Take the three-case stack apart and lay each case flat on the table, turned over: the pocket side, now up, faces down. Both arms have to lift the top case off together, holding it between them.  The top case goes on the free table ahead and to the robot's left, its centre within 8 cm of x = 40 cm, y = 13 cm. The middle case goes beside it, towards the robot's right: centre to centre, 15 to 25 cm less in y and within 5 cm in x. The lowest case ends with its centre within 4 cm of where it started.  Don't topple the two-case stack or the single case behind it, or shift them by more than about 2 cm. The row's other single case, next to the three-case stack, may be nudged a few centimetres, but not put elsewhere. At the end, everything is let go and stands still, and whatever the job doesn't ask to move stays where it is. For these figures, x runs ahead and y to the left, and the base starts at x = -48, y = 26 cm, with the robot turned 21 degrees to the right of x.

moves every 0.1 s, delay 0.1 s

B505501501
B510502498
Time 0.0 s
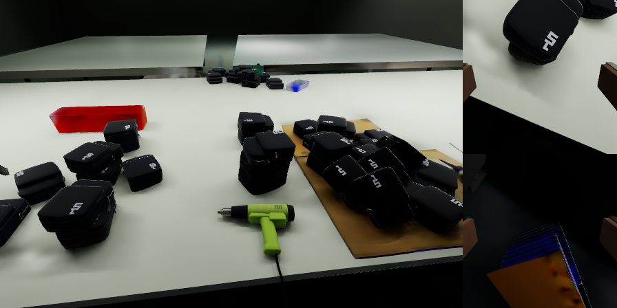C534 R628563288502600499574499567075e697522260 L381571330500586551579469553075e320562308 E500534

B515502497
B518503497
B520504496
B520504496
B521505496
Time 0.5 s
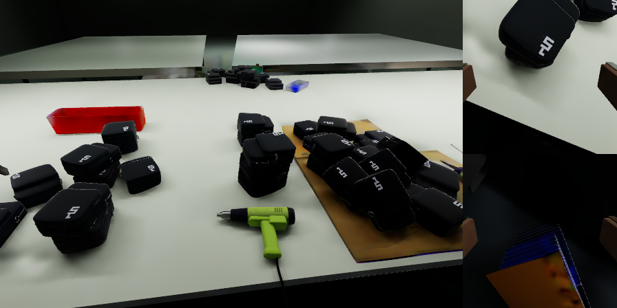C534 R628564290502600499573499568075e697522263 L380572330499586551578469554075e320562307 E500534

B521505496
B521505496
B521505496
B521505495
B520505495
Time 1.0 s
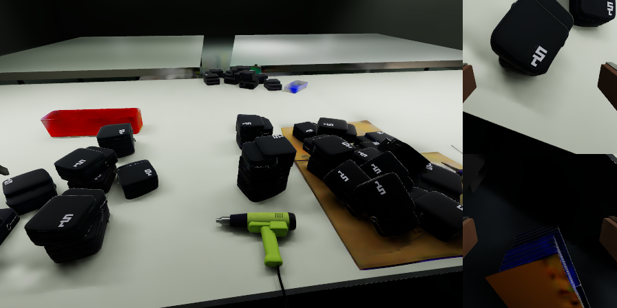C534 R628565289502600499574499567075e697523261 L381573332500586551579469553075e320564309 E500534

B520505495
B520505496
B520505496
B521505496
B521505496
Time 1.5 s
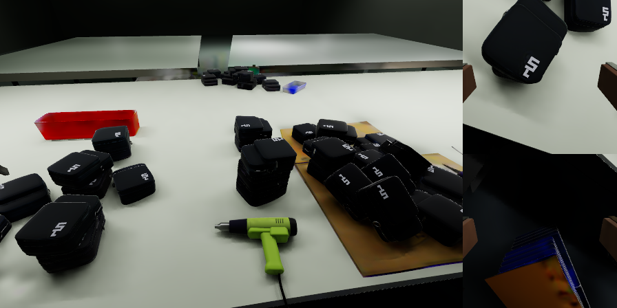C533 R627564288502600499574499567075e696522260 L380572331500586551579469553075e319562308 E500534

B521505495
B521505495
B521505495
B520505496
B520505496
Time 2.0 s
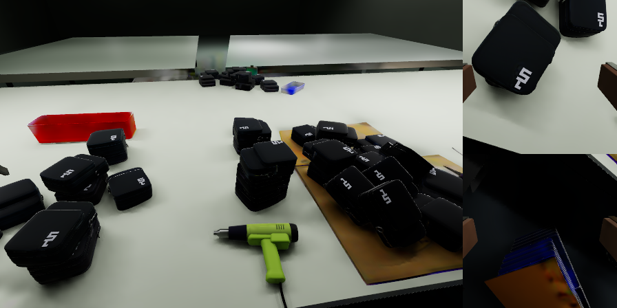C534 R628565288502600499574499567075e696524260 L380573332500586551579469552075e320564309 E500534

B520505496
B520505495
B521505495
B521505496
B521505496
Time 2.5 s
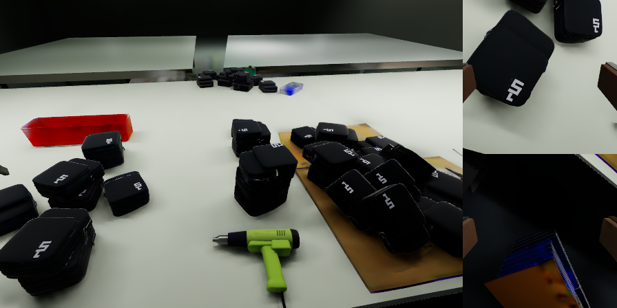C534 R626564289502600499573499569075e696523262 L378572327499586551578469554075e318563304 E500534

B521505496
B521505495
B520505495
B520505495
B520505496
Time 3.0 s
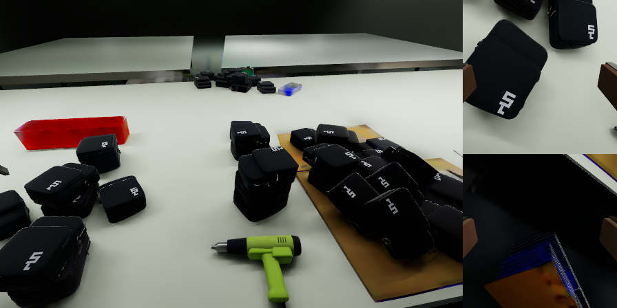C534 R628567289502600499574499568075e697525261 L380575331499586551579469553075e320565308 E500534

B520505496
B521505496
B521505496
B521505495
B521505495
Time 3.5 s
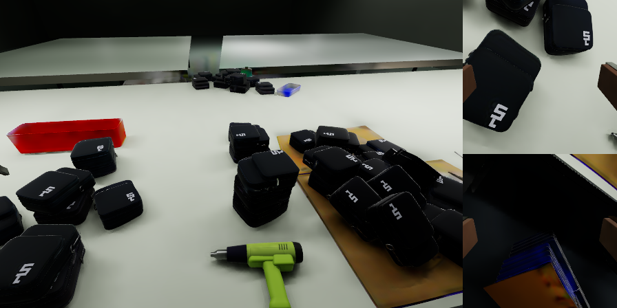C534 R629564287502600499575499567075e698522258 L382572332500586551580469552075e321562309 E500534

B520505496
B520505496
B520505496
B520505495
B521505495
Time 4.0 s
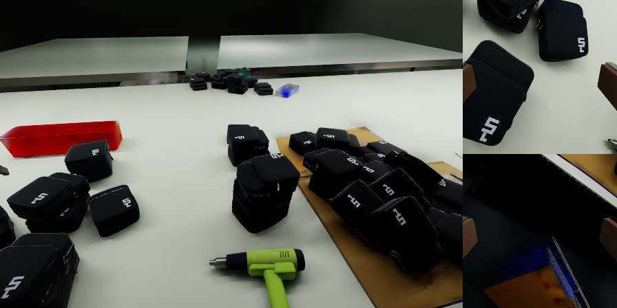C534 R633566292502600499573499569075e702524265 L385574330499586551578469554075e325565307 E500534

B521505495
B521505495
B521505496
B520505496
B520505496
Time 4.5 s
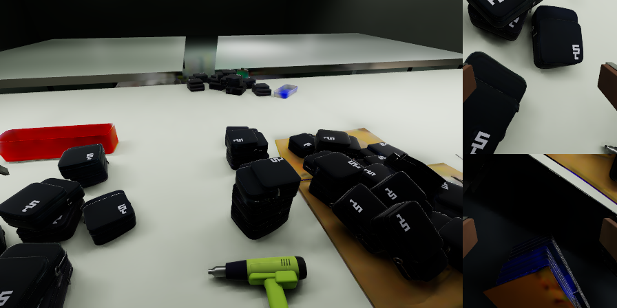C534 R628564288502600499574499567075e697522260 L381572331500586551579469552075e320562309 E500534

B520505496
B520505496
B521505496
B521505495
B521505495
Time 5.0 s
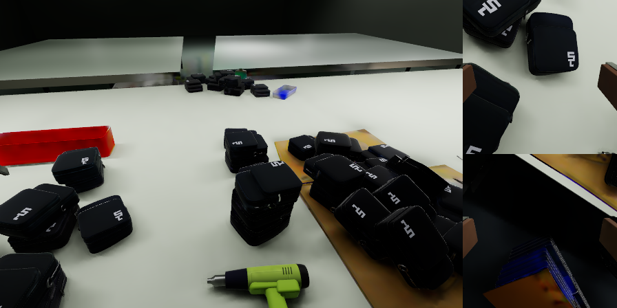C534 R628564289502600499574499567075e697522261 L380572332500586551579469553075e320562309 E500534

B521505495
B520505496
B520505496
B520505496
B520505496
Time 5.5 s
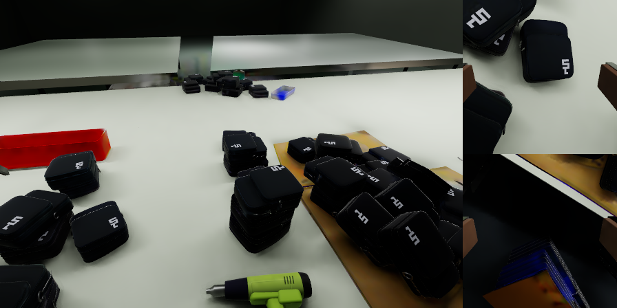C534 R632562288502600499574499567075e701520259 L385570332500586551579469552075e324561310 E500534

B520505495
B521505495
B521505495
B521505496
B521505496
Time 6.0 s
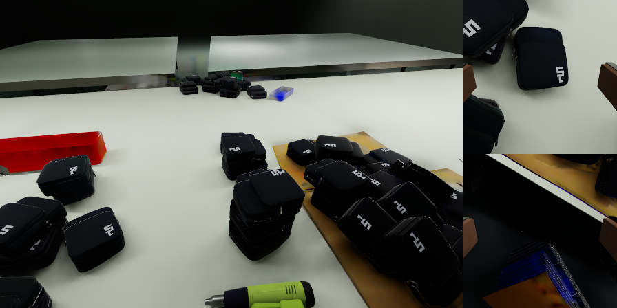C534 R628563287502600499574499567075e697521259 L380571330500586551579469553075e320561307 E500534

B520506496
B520506496
B520506495
B520505495
B520505495
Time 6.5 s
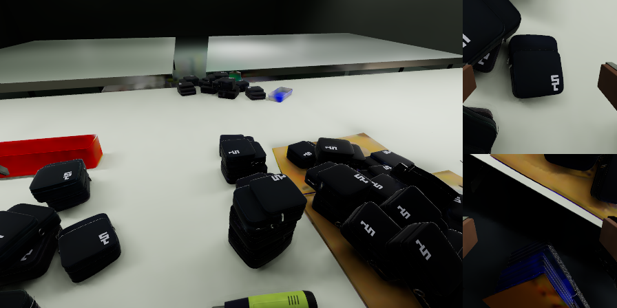C534 R627566288502600499574499567075e696524259 L379574332500586551579469552075e319565309 E500534

B520505496
B520505496
B521505496
B521505496
B521505495
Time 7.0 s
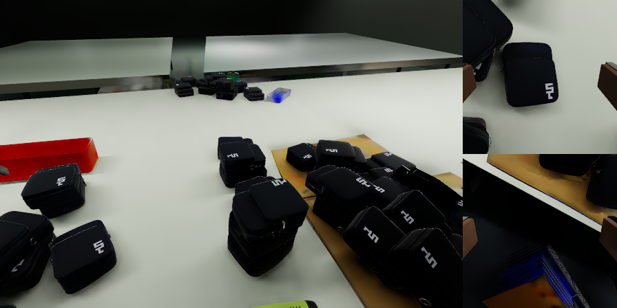C534 R629566288502600499574499568075e698525261 L381574330499586551579469553075e321565307 E500534

B521505495
B520505496
B520505496
B520505496
B520505496
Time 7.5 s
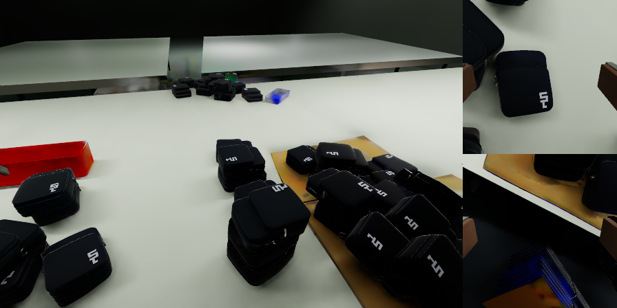C534 R626566291502600499574499568075e695524263 L378574333499586551579469553075e318564310 E500534

B520505495
B520505495
B520505495
B520505496
B516505502
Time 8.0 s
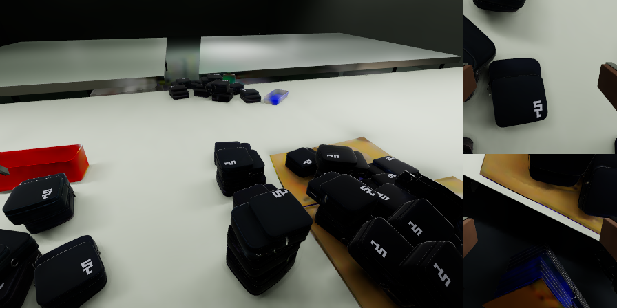C533 R628564290502600499574499568075e697522262 L381572332499586551579469553075e320562308 E500534

B511504508
B506503513
B503502511
B502502508
hold
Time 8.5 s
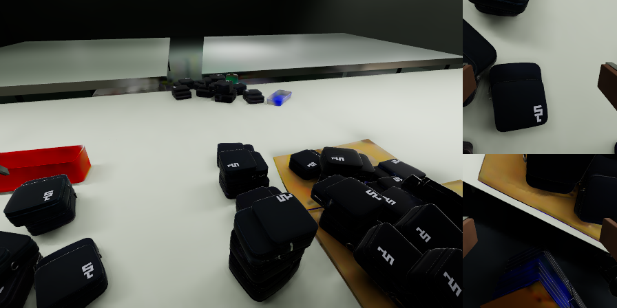C534 R629565290502600499574499567075e697523261 L381573332500586551579469553075e321563309 E500534

hold
hold
hold
hold
E530566
E530566
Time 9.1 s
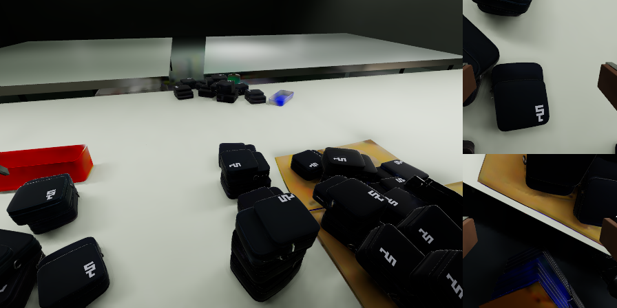C534 R629565289502600499574499567075e697523261 L381573332500586551579469553075e321563309 E501536

E513528
hold
hold
L503500500e501499501
L512500501500500497500e503496502
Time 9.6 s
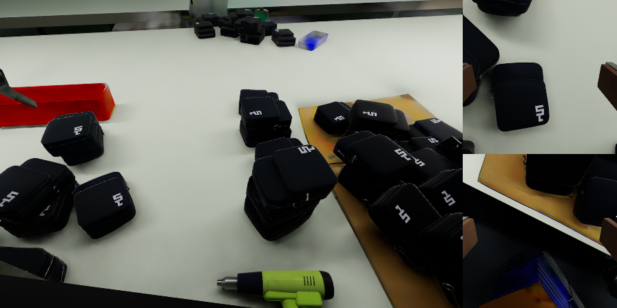C546 R631560275502600499581499559075e697519240 L390568345505586551584469544075e328558329 E506547

L524499503499500495500e506493504
L535499503498499493500e511488507
L546499502497499490500e514484509
L554500499496498489500e517481510
L560501496494497488500e520477510
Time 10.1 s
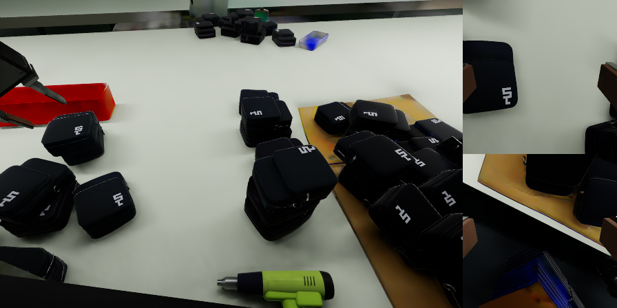C546 R631560275502600499581499559075e697519240 L409568346517586548578459546074e333553332 E506547

L566502493492496487500e522474510
L569504490491494486500e525472509
L570506486489493486500e527470508
L570507483486492486500e529468506
L569509482485489487500e530467505
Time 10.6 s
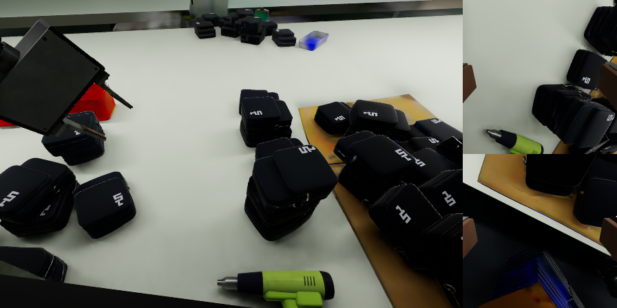C546 R631560275502600499581499559075e697519240 L446570339536587534560450563075e346538337 E506547

L566511482484487488500e533466503
L563512482483486488500e532467500
L559512484483484489500e532467498
L554513488483483490500e532468496
L549513492484482491500e531471495
